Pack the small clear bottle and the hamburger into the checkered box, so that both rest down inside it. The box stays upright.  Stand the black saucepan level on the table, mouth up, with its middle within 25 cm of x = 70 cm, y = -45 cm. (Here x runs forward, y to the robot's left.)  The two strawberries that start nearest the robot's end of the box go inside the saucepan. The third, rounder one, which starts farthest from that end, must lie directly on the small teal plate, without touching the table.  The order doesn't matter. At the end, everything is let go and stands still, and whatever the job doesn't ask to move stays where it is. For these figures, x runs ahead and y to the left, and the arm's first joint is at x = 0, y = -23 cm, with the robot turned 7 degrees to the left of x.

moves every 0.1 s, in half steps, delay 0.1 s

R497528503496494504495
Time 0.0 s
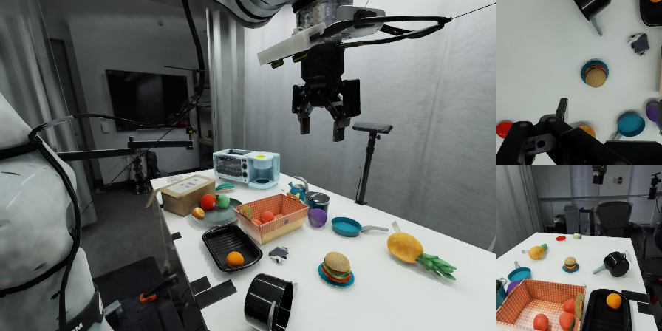C515 R538520357507599510457494590088e420450314

R494554508492488506495
R492578511489482508492
R493590513486478508495
R499594513484476507492
R500594511483476506495
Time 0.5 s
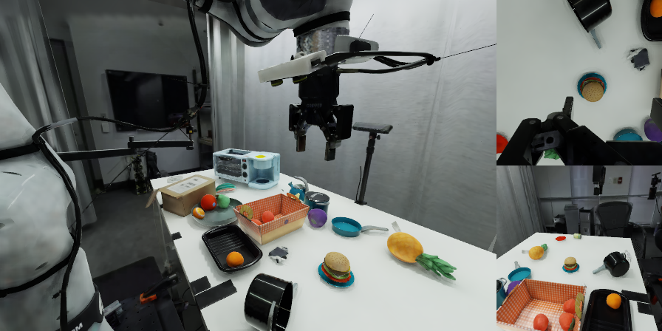C515 R536532359499600504451496587077e424450316

R500592511483476506492
R500590511484476504495
R500588511484476504492
R500588511484476504495
R500588511486474506492
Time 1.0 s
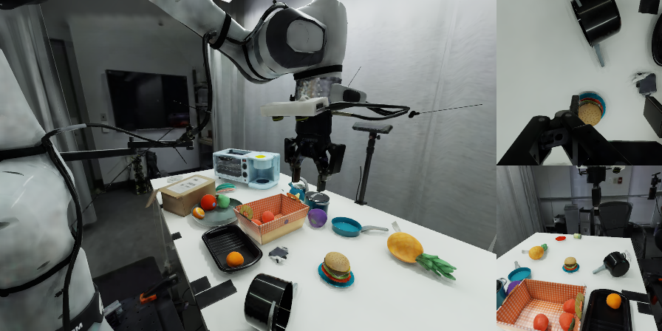C515 R534550362493600494440501580064e431451322

R501590510486474506495
R501590510486474506492
R501590510486474506495
R501592513484474507492
R501594513484474507495
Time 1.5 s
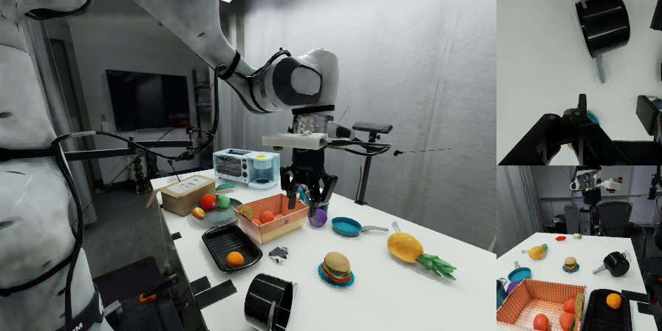C515 R532567364488598484430503571052e439453329

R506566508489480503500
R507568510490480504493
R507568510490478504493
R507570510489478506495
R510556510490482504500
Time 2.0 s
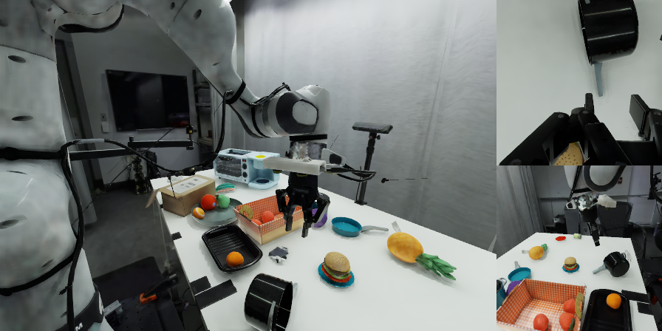C515 R529581366485596476423504563042e447456335

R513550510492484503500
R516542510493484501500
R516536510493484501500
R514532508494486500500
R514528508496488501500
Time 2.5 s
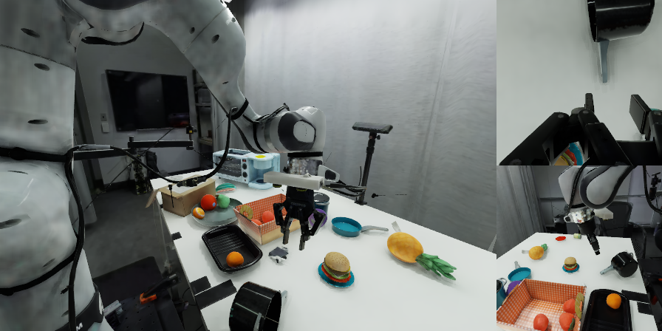C515 R529590367483594470419504558042e452459340

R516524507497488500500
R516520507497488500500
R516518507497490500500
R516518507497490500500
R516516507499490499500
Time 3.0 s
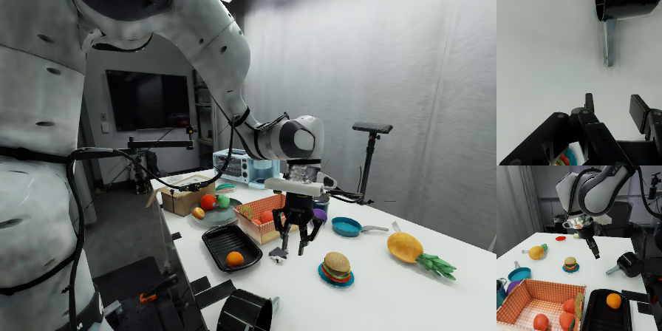C515 R528594368483593467417504555042e455461343

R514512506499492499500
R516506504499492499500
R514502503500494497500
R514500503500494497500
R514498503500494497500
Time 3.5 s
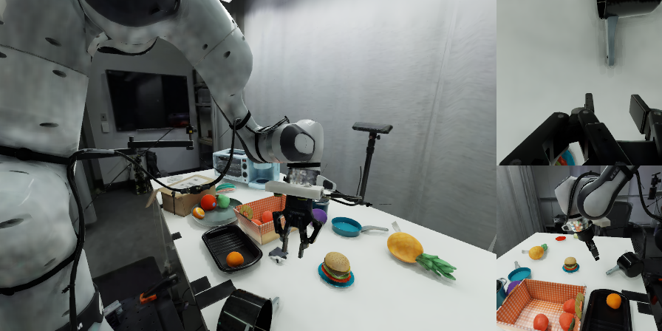C515 R528596368483593466416504554042e456462344

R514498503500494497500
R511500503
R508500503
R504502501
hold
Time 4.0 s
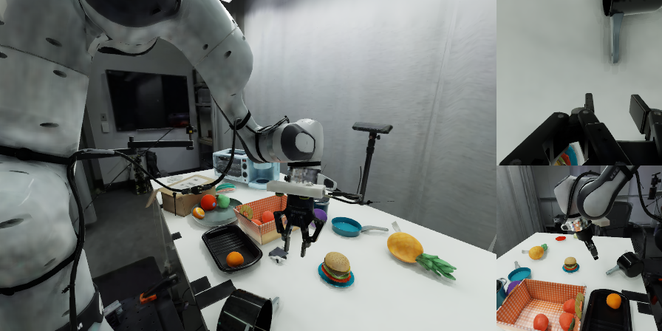C515 R530595368485593466415505552042e456462344

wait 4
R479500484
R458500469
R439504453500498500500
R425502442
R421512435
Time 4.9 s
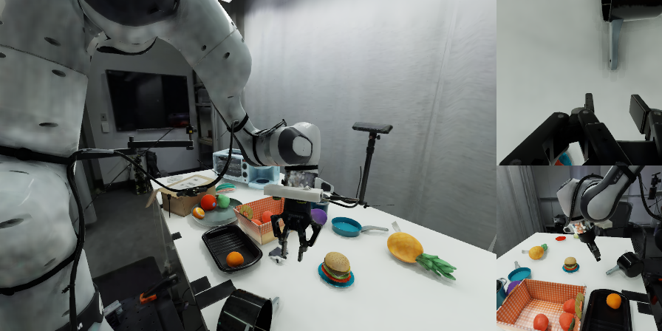C515 R526598365484592464414505550042e455461343

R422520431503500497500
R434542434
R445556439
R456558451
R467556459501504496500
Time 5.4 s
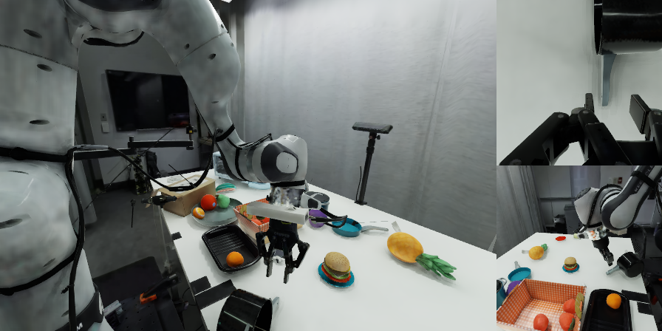C515 R516606355485592465412504548042e453460340

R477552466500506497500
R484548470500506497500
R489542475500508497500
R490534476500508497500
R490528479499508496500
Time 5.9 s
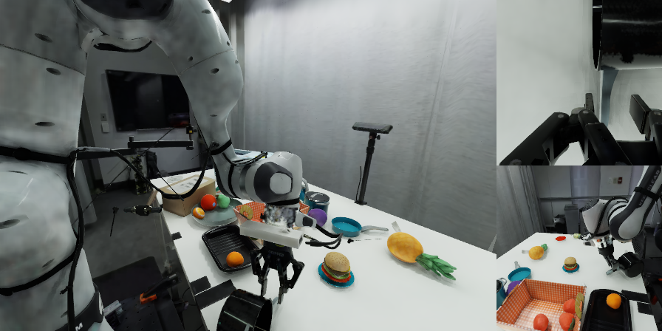C515 R513615351485593466412504547042e456461341

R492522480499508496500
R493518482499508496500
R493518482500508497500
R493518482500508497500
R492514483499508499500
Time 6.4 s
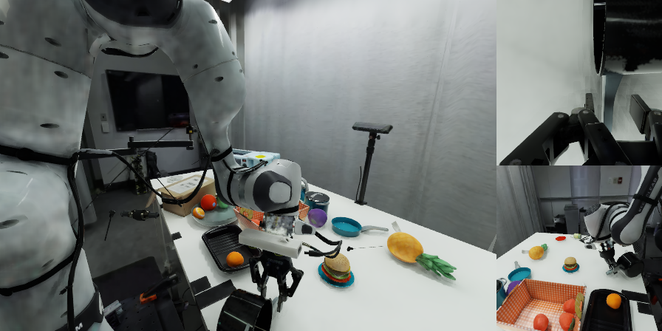C515 R513619350486593466412504547042e458463343

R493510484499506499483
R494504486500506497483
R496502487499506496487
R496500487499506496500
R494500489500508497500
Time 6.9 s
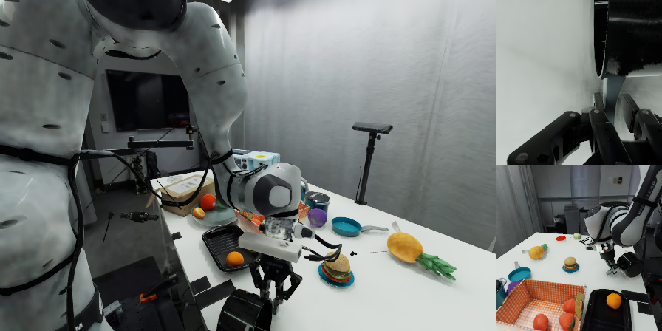C515 R513620349486593465412504547025e459464343

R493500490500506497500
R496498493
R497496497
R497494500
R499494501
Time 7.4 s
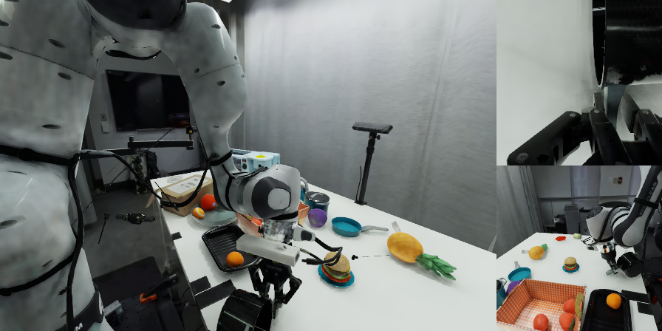C515 R512621348486593465413505550025e459464343

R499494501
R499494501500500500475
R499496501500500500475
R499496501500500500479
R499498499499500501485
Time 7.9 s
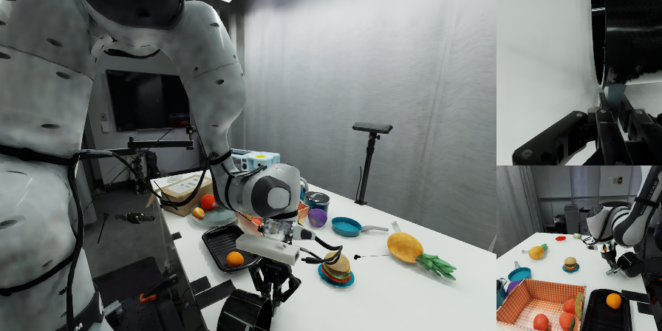C515 R512620348486593466414505550015e459463343

R500500500499500501485
R500500500499500501485
hold
hold
hold
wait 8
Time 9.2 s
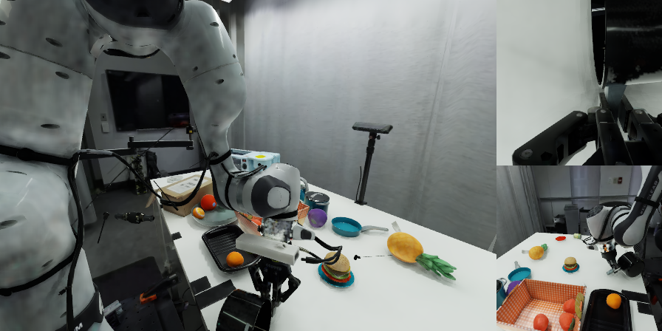C515 R512620348486593465414505550015e458463342

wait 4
R499486499
R497468500
R504444499499500490490
R511420500496500479490
R528412497494500469490
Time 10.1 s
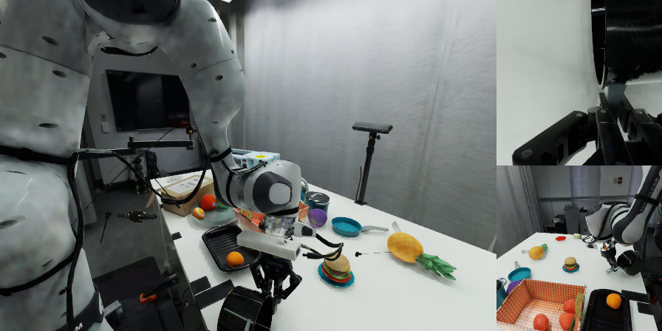C515 R514616348488592463414509550015e456461341

R535414493493500465490
R548434489493502465490
R559452486493502465490
R568470486493502465490
R578480490494502463490
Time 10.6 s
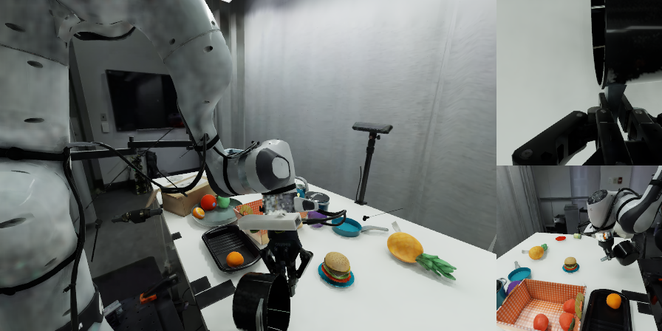C515 R525604346509590457418531548015e450457337

R586486499496500462490
R591492503496500462490
R593498503496498465490
R595504504496498465490
R596506503496498465490
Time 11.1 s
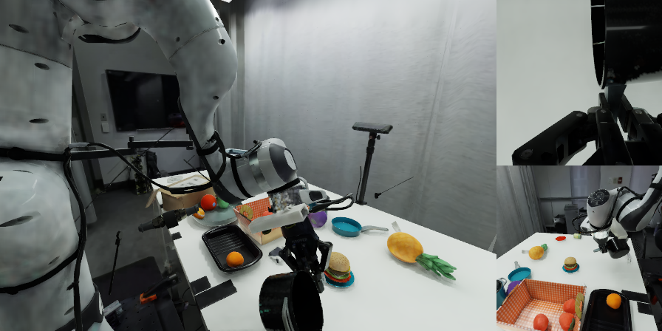C515 R541599343529582451429553546015e452459339

R598506504496498465490
R596506506494498466490
R596506506494498466490
R599504506493498465490
R602504503492498463490
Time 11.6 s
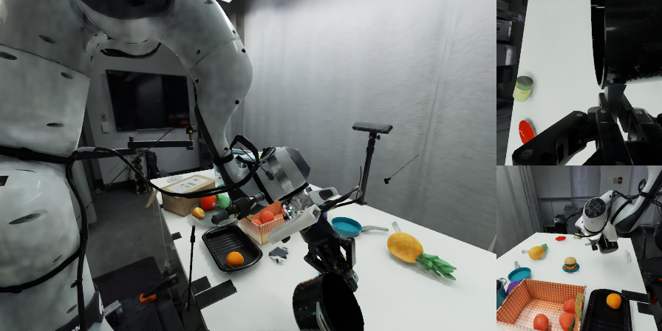C515 R559597342547570447444571543015e457463345

R579506503493498470490
R582508500492498472490
R586506499490498467490
R579506497490498470490
R562528500492498477490
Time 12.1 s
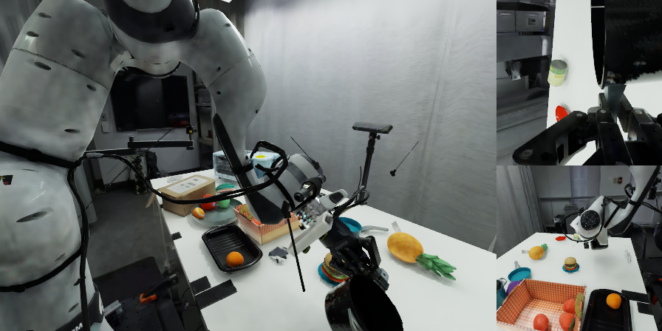C515 R575595341561556444460583540015e463470352

R545550503493498484490
R527558504494496492490
R516558504496496496490
R508540503
R504524504
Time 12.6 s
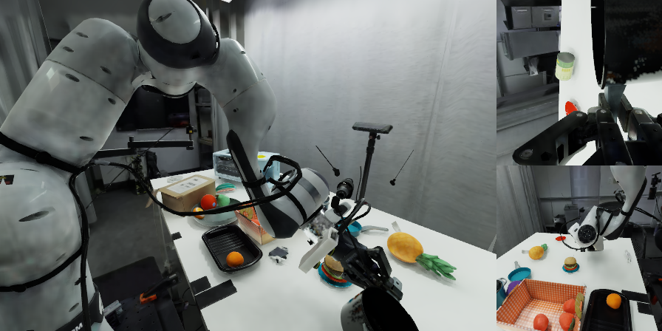C515 R580603340564550442466586538015e468478357

R493514513500496500514
R483512520500496500505
R475516525499496501512
R470520524
R466524520499498501505
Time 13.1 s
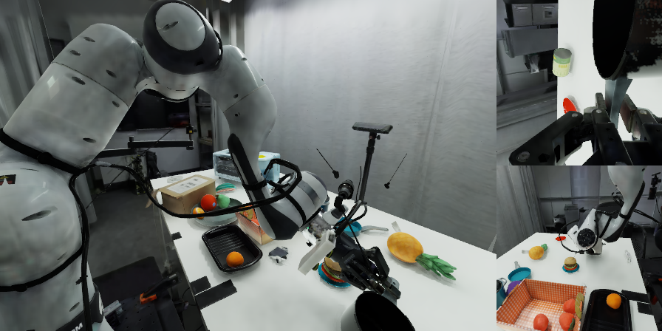C515 R579604344566550443467587537027e468479359

R470522510
R470522507499500504512
R470522504499500504512
R470522504499500504508
R469524506
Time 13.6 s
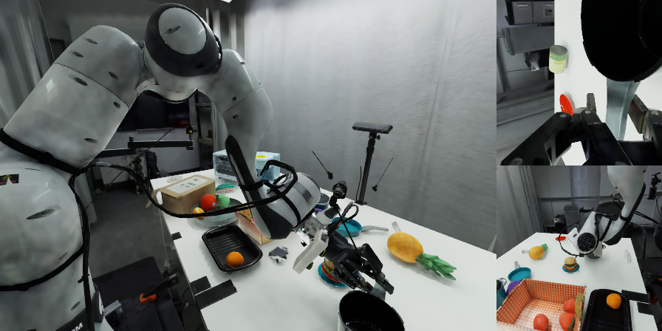C515 R577605346566549443467587537038e467480361

R470522507
R473520504
R476516501
R479514499
R479514496
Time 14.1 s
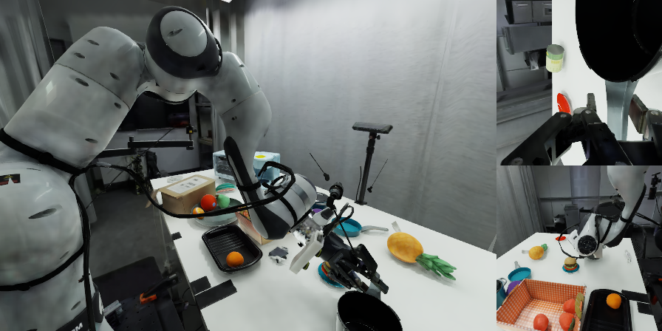C515 R576606347566549443467587536038e467480362

R479514496
R479514496
R483512497
R487508499
R493504499
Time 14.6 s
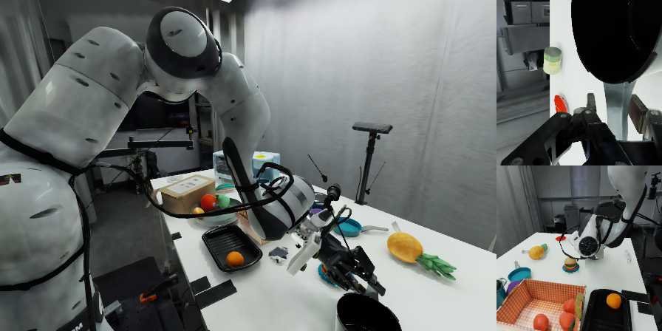C515 R574608347566549443466587536038e467480362

hold
hold
hold
hold
R483484517
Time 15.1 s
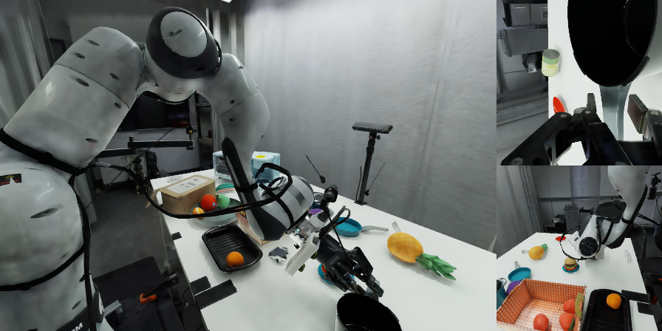C515 R573608347565550443466587537038e466480362

R465470533
R448458549
R436446558
R431446564504510504500
R429450565508522508500
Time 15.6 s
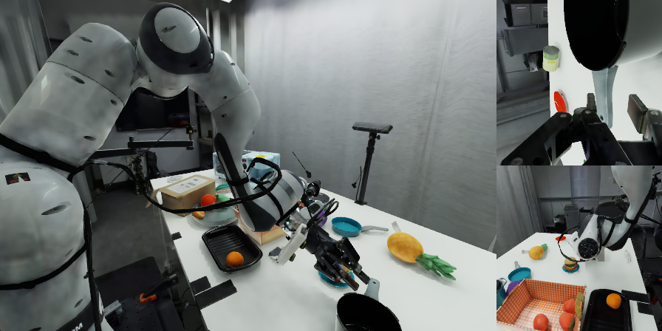C515 R566604356565550442468586539038e462477363

R436458569513528510505
R443464574514530511505
R453470578514530511506
R459472581514530511500
R463472582514530511505
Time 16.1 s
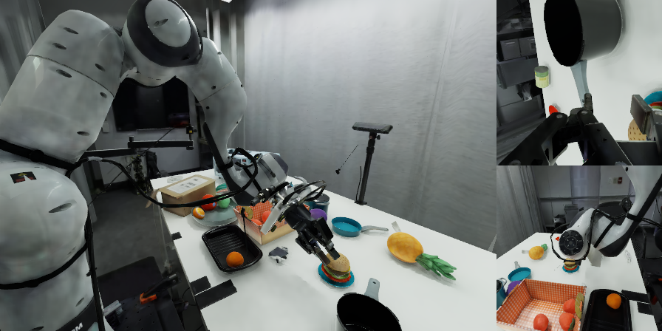C515 R553600370549559436474580554045e456473363

R465472583514532511500
R466468585514532511506
R469468585514532511500
R469470585514532511500
R472472585514532511500
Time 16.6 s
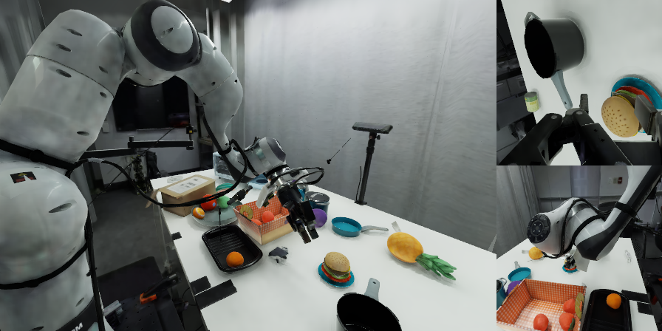C515 R544594385530569434484571568051e455473365

R472474585514532511505
R473476586514532511505
R475478588513532510506
R473480589514532508500
R473486589514534508500
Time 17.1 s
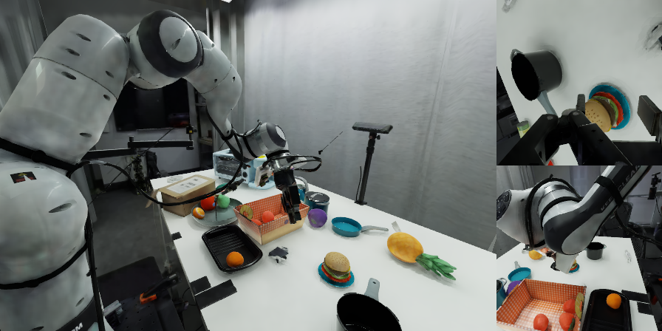C515 R536589400512578438495563578058e456476367

R472492591516536507500
R470498592516538507505
R472504593516540507505
R484506569510530504500
R484512569510530504500
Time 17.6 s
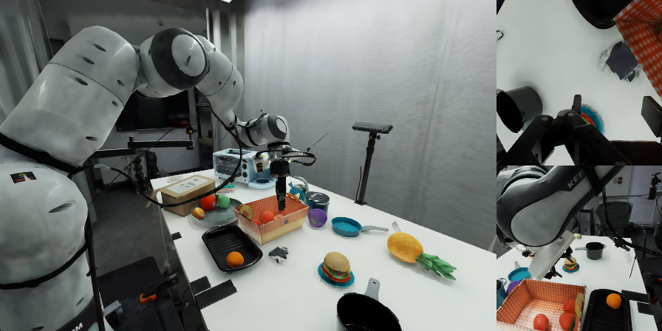C515 R527588416495584446509554584063e457481371

R483516571511532506500
R482516572513534507500
R492512554508526506500
R497512545507522504506
R497514540507522504506
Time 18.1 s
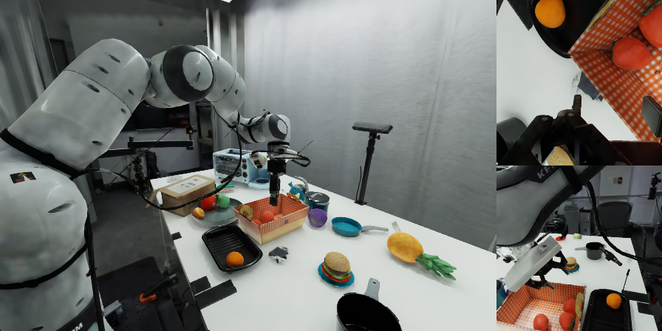C515 R522590427485587453520549585065e459486374

R496514538507520504500
R497512534507518504500
R500510528504516504500
R501508524504514504500
R503506520503514503500
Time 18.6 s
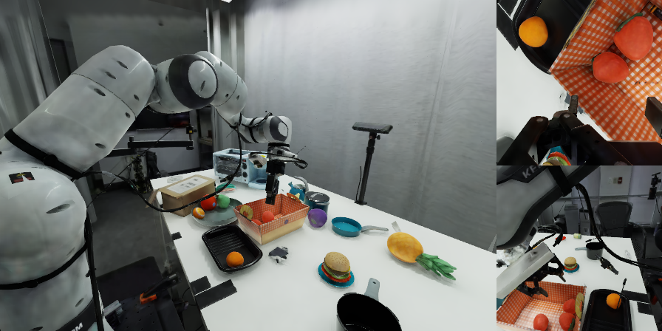C515 R519592433480588458526546585070e461489376

R503506520503514503500
R503506520503514503500
R504506516503512503500
R507504510503510503500
R508502506501508501500
